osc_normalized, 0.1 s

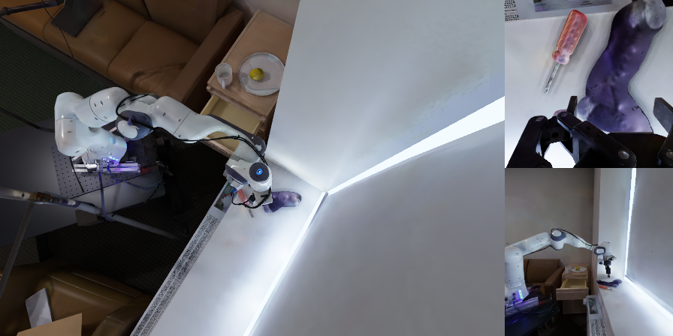R 634 -456 144, 4 -7 -100, 82 57 0, 89. Camera 535 -617 1452, 7 21 -98, 95 -32 0

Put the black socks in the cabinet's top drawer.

[0.002, -0.005, -0.064, 0.000, 0.000, 0.000, -1.00]
